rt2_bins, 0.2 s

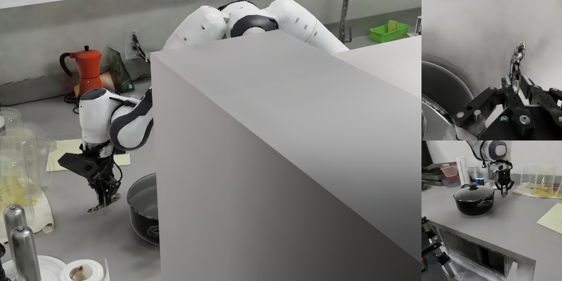R 691 16 55, 0 1 -100, 70 -72 0, 21. Camera 570 1456 1025, -11 -87 -48, -99 13 0

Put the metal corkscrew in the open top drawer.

0 128 128 128 128 128 128 255
